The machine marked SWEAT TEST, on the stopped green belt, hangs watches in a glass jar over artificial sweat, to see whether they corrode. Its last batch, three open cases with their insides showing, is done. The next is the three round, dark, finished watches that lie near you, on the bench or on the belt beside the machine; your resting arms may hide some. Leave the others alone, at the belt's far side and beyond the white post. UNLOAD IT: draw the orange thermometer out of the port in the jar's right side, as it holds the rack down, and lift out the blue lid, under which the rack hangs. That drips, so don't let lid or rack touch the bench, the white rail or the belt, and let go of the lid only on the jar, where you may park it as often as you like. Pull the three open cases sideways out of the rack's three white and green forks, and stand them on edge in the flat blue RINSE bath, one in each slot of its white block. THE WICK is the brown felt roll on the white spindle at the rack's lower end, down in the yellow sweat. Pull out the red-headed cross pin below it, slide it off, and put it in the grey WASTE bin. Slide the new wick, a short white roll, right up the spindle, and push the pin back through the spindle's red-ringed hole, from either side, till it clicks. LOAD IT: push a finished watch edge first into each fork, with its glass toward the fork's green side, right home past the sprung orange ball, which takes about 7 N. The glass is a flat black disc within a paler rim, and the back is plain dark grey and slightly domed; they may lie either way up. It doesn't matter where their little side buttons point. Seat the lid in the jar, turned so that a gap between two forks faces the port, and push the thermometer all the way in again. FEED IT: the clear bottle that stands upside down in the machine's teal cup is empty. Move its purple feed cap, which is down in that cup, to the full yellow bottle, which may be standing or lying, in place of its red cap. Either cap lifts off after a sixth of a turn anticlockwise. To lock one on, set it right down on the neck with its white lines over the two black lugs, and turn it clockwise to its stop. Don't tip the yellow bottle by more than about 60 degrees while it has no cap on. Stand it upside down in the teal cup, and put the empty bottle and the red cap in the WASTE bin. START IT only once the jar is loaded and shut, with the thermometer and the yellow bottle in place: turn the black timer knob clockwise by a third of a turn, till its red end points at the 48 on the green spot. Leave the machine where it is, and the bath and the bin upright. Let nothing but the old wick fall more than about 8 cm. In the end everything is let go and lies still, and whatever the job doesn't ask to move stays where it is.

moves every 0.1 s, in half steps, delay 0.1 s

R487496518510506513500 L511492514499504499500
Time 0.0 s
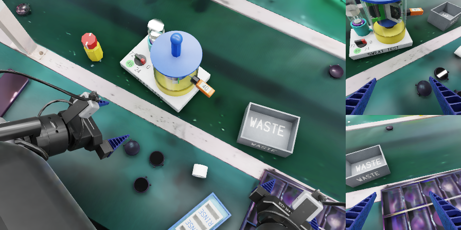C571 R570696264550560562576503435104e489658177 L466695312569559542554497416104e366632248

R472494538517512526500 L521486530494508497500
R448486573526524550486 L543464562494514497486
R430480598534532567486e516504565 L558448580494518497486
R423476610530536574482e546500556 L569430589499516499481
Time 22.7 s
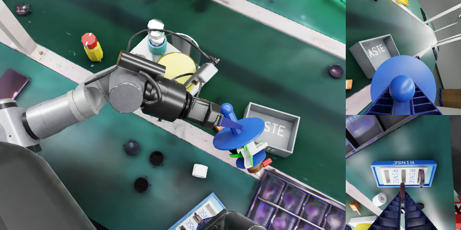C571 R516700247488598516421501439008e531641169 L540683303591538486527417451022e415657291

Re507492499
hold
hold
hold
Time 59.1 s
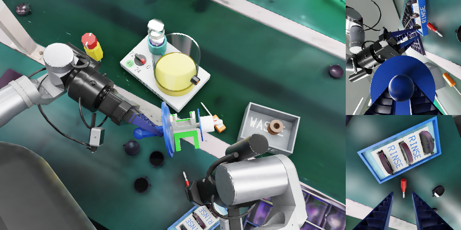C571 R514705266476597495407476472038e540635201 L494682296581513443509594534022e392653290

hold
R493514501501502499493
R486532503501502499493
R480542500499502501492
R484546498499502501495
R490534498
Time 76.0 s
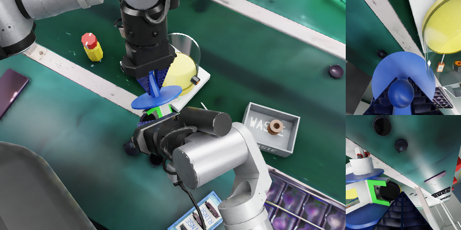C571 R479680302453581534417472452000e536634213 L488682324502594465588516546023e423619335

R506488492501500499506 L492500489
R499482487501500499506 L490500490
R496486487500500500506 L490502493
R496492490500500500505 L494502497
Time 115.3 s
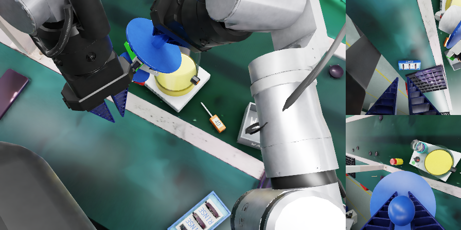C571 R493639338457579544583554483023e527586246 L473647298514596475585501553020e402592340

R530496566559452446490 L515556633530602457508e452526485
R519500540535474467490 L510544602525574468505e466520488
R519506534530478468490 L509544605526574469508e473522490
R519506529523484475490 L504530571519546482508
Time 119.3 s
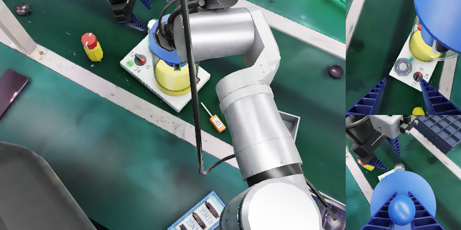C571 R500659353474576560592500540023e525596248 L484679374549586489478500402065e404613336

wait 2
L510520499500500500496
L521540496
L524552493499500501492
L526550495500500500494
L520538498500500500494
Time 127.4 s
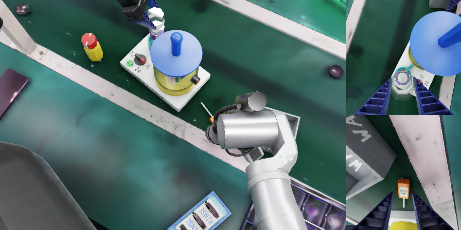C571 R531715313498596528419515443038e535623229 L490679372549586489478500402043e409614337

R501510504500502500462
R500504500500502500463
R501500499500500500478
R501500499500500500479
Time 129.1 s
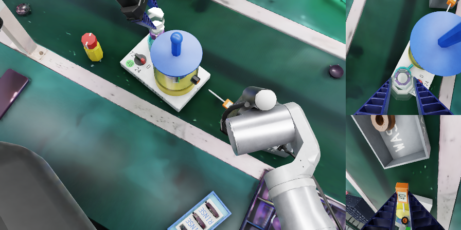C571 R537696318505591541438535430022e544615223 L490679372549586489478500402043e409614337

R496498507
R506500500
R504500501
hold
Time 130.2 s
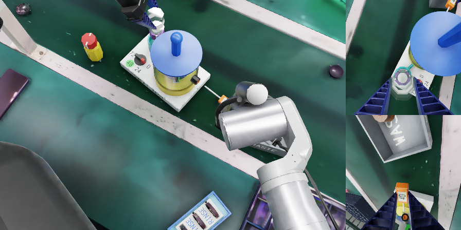C571 R535695320506591541436535431022e542616225 L490679372549586489478500402043e409614337

R479498512
R474498519
R474500522
R464500532
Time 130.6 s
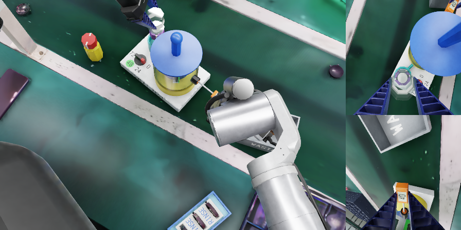C571 R530694323505591542436535432022e539616228 L490679372549586489478500402043e409614337

R461498538
R466498531
R478500521
R487500513
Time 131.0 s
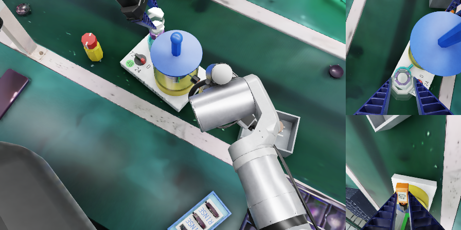C571 R522694330505591542436535432022e534616234 L490679372549586489478500402043e409614337

R493500507
R497500503
hold
hold
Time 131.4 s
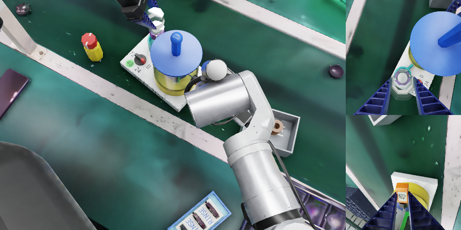C571 R521694331505591542436535432022e532616236 L490679372549586489478500402043e409614337

hold
R499500501500500500518
R499500501500500500518
R500500500500500500515
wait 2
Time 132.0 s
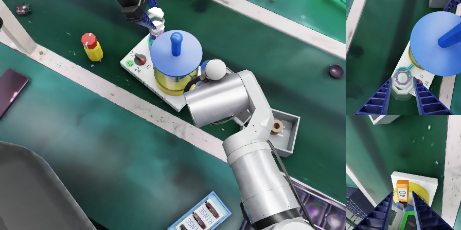C571 R521694331505591542436535432038e532616236 L490679372549586489478500402043e409614337

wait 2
R506494492
R512486483
R516476468 L494500494500496500490
R516466459501498504500 L487498490499494499490
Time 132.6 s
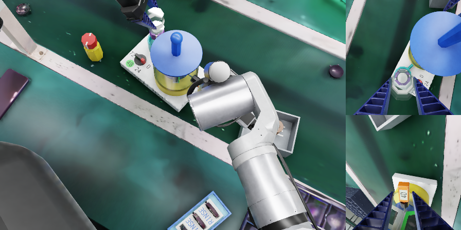C571 R523692329506591542436535432039e535615233 L490679372550586489479500402043e407614336

R478470457507486519500 L443494449487470493490
R468484475507486516500 L442494445487470493490
R452490477510484521500 L419500425486468494490
R465490487507488516500 L446492441486470491490
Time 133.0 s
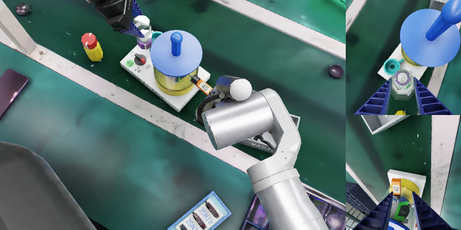C571 R520688322494589545438532428039e542615224 L481678364556583493498493400043e391611332

R457490478508486523507 L428500425479468490490
R461488488508488517507 L450492443482470487490
R457490478511486523500 L428498425476462490490e407490418
R463488488508488517500 L446490444480468488490e426502427
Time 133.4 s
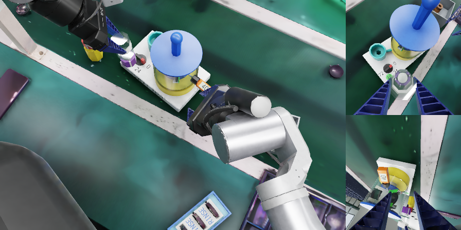C571 R512685318477584549441528424045e545618218 L469676351564577497521479405043e371606321

R458490479508486523500 L431496428468462484490
R433478473515478533500e491546462 L425484417455444474490
R428478466518480539507e484558454 L417494405441440471490
R424472468519480540507 L432488415438446468490
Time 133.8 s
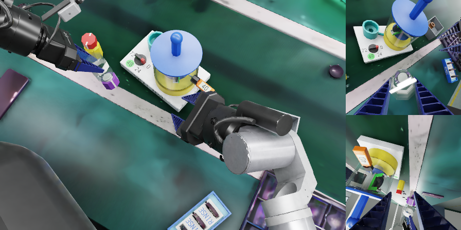C571 R500682313455573551447525419046e544625212 L455674335576566500544449426043e356609298

R426470472519480540507 L450492428433450468490
R430472470519482540500 L464494434428454466490
R434470472521484539505 L480500444421462465490
R434468472521484539500 L492502452416468465490
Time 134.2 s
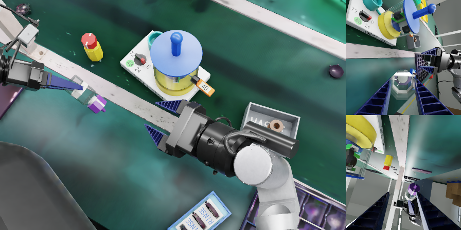C571 R485676307430549552454524415055e538635206 L447671320590544500543413479043e352615272

R440466475519486537505 L511502465417474466490
R444466476518488536500 L520504469417480466490e527556491
R462476484514492526500 L522504482440490475490e525548500
R476484490510496516500 L519504490461496482490
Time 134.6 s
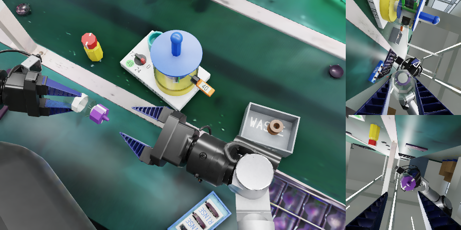C571 R473669301415523548457525413060e530644204 L449671314598521497520410538043e355623268

R490492496506498509500 L510500496482498490490
R496496499 L503504494494500497490
L500500497
hold
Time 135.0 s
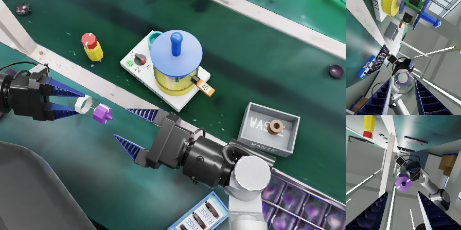C571 R470668300414517548457525413060e527646205 L451671313599515497515414549043e357627269

hold
R484500507506502500500
R470506515510502499500
R454508519508500500493
R450510523506500500493
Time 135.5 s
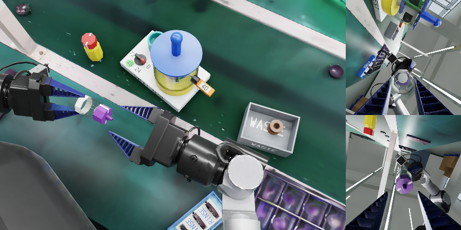C571 R466668303414514549456529415059e524647206 L451671313599515496515414549043e357626269

R460508519503500500493
R474506514
R490506507500502500474
R496504501500500500475
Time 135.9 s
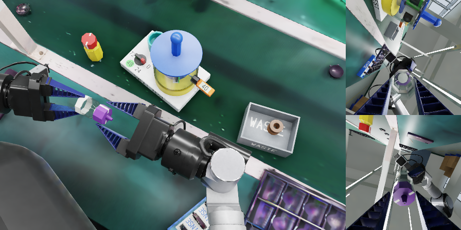C571 R460669306414513550456531416046e520648209 L451671313599515496515414549043e357627269

R500504500499500499486e508494500
R500502500500500497489e511494500
R500502500501500499489
R500500500500500500489
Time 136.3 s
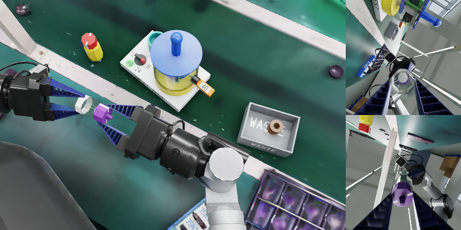C571 R459669306414513550456531416038e521648209 L451671313599515496515414549042e357627269

R500500500517498489490
R501500501536496479490
R501498501566494464490
R501498504587492452490
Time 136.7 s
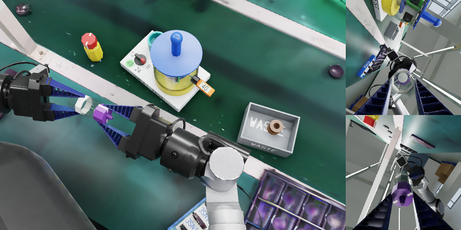C571 R459669306415513550463553424038e520648209 L451671313599515496515414549042e357627269

R501498504589492451490
R500496503587492452490
R501494501561494466490
R501494501539496479490e510494499
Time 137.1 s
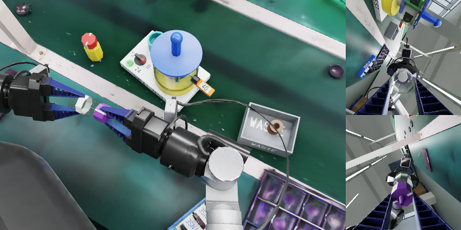C571 R460669306416511553493595470038e518649209 L451671313599515496515414549042e357627269

R504494499519498490490e517492497
R511496495
R523496489
R531494484
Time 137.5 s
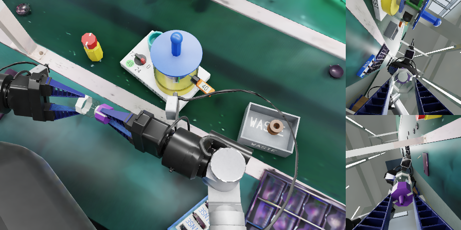C571 R461669305416510553500598482038e520648208 L451671313599515496515414549042e357627269

R541492480
R543492475
R527494485
R507496496e513494496
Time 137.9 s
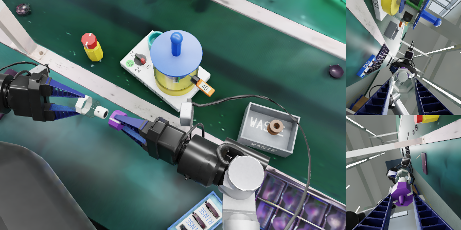C571 R469668302416510553500598482038e524648205 L451671313599515496515414549042e357627269

R499496499
hold
hold
hold
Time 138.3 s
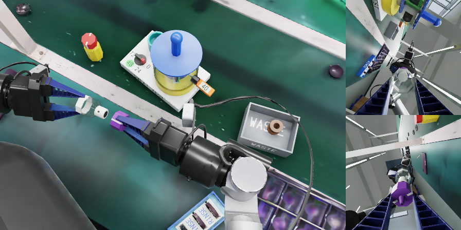C571 R469668301416510553500598482038e525647204 L451671313599515496515414549042e357627269

hold
hold
hold
R506508494497500491490
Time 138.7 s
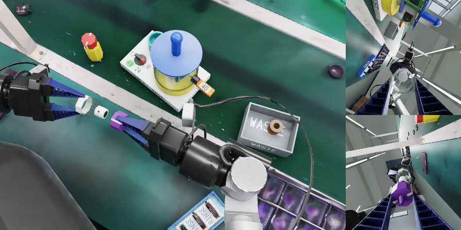C571 R469668301416510553500598482038e525647204 L451671313599515496515414549042e357627269

R510516490495500483490
R523532481489498469490
R529544472484496457490
R536548468481496452490
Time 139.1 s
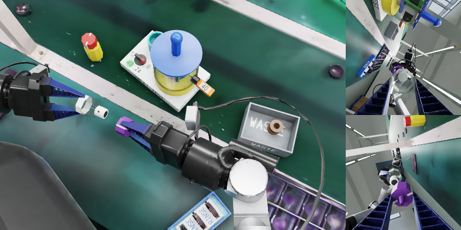C571 R473673298419527551516595475038e531643202 L451671313599515496515414549042e357627269

R532546467482494450490
R533546468482492450490
R533546468481492452490
R535548467481492452490
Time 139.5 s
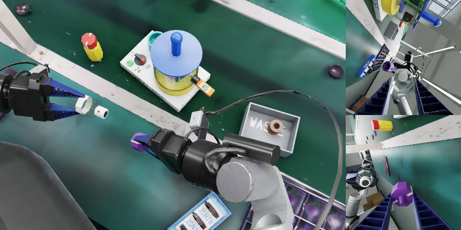C571 R481684292433561542549579463038e541633202 L451671313599515496515414549042e357627269

R536550465481492452490e514470529
R536548465480492453490e505476537
R533546468478492454490
R534546469477490453490
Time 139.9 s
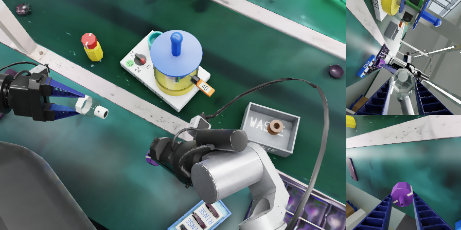C571 R489694285457586528573551455038e544627208 L451671313599515496515414549042e357627269

R536548468477490453490
R536550471478490457490
R533550471481492460490
R522550482488496473490
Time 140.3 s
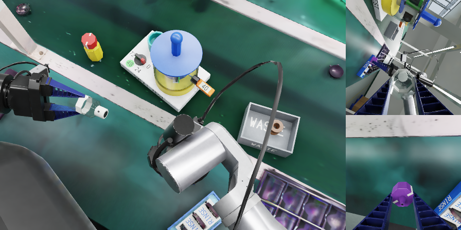C571 R496704278486598512588518455038e541624219 L451671313599515496515414549042e357627269

R511552492492498486490
R509542497496500496490e480524502
R503530497e487522496
R501514499500502500515
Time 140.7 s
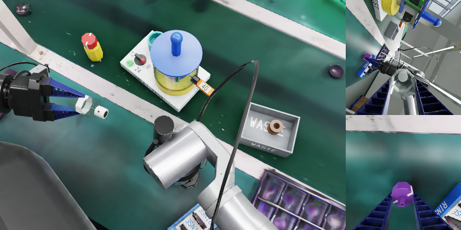C571 R498713277495600507590507456038e537626223 L451671313599515496515414549042e357627269

R499504501500500500515
R500502500500500500511
hold
hold
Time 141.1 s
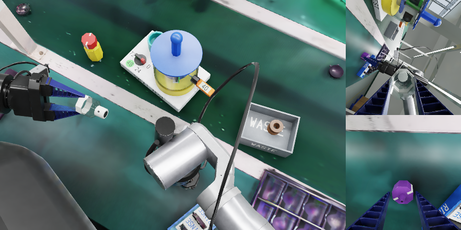C571 R498714277495600507590508456051e536627223 L451671313599515496515414549042e357627269

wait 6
R500452500500496500500 L503504497503502500490
R499406499500492500500 L506506494
R467394506506462506507 L527526468511522495490
R436406506507434513507 L545546443521540493490
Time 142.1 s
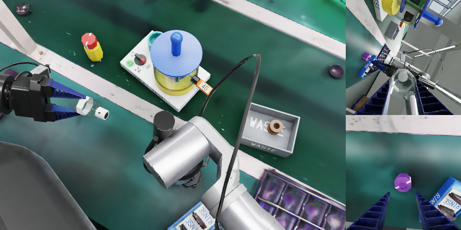C571 R497703276494600506592508462053e539622224 L452672311599515493516413546042e358628270

R421414510512422516510 L556552429524548491490
R416414517515420516506e487480532 L558552422526548486490
R419422520517426514508e481484535 L555546419523544486490
R423428524518432513506 L552538422519540488490
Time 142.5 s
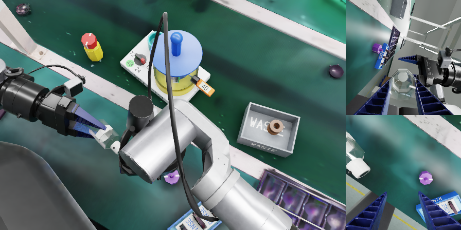C571 R482686278480598507597519517064e538616229 L462683296593512464521405523042e367638281

R449450519514454509505 L538524444511528492490
R464468512508472506500 L525512465507516493490
R484486504504488501500 L509506483503508497490
R494494503 L504500493
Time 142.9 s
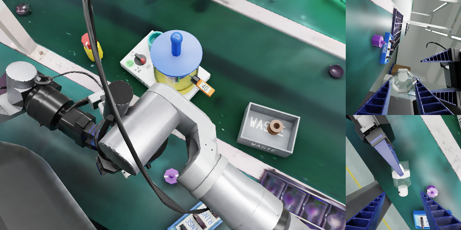C571 R472677281472596508586522546069e535613234 L469688286586511450519402511042e374644285

hold
hold
hold
R496518501503492500495
R490540501507488499495
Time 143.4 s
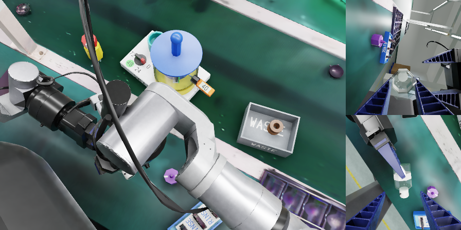C571 R472677282472596508585521548069e535614234 L469688286585510449519402511042e374644286

R486556497504492499489
R483558497501496501491
R487546498499500501492
R493532498
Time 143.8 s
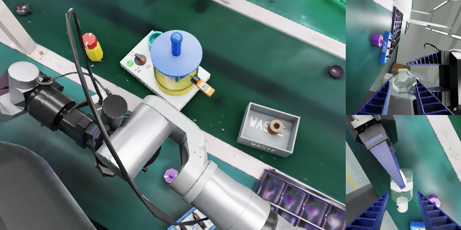C571 R470687282472595510583519553057e533618233 L469688286585510449519402511042e374644286

R494514500500500500474
R497506497500500500476
R499500499500500500486
R500500500500500500489
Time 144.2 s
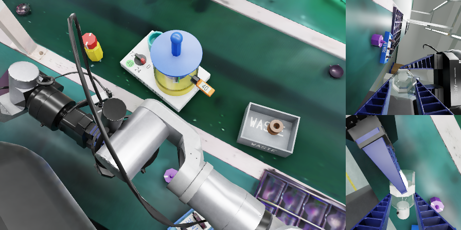C571 R469690282472595510583519552042e532620233 L469688286585511449519402511042e374644286

R500500500500500500489
R500500500500500500489
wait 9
L499500499500500500517
L500500500500500500517
L501502501500498500512
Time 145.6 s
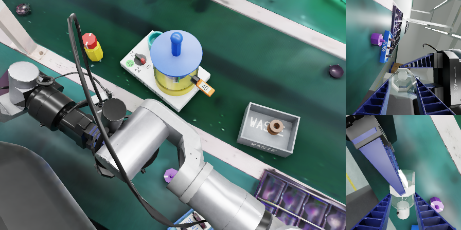C571 R469690282472595510583519552042e532620233 L469688285585510448519402511051e374644286

L503502503
hold
hold
hold
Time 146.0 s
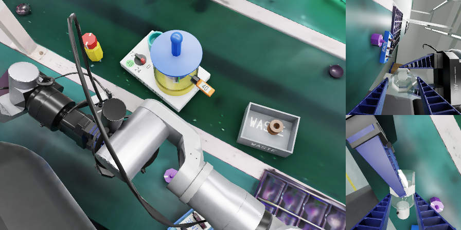C571 R469690282472595510583519552042e533620233 L469688285585510449519402511057e374644285

R506502494
R511502492
R526502489 L489500508
R537502487501502499490 L479498515
R575504508506510494490 L458498532503498503500
